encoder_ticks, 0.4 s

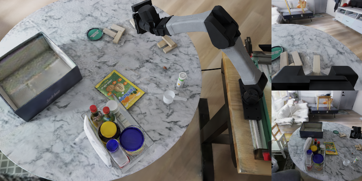R joints -30 139 103 5 23 13, 519 -363 32, 49 -72 -48, -83 -56 0, 21. Camera 468 454 905, 4 -46 -89, -100 -7 -1
1709,3635,3222,2102,2307,2196,21

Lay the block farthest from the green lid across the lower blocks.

1723,3434,2953,2213,2287,2183,15
